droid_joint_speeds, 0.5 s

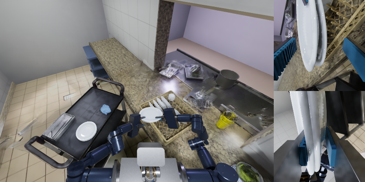R joints 157 -86 60 107 65 -91 -63, 418 -102 325, 29 80 -52, -51 -33 -79, 17. L joints -135 -118 155 -128 -4 121 33, 380 17 349, 58 -58 -57, -62 14 -77, 60. Camera -94 40 1181, 70 3 -71, 1 -100 -3

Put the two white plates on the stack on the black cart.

[-0.01, -0.05, 0.04, 0.00, -0.04, -0.06, -0.02, 1.00, 0.00, 0.13, 0.07, 0.16, -0.03, -0.27, -0.08, 0.46]
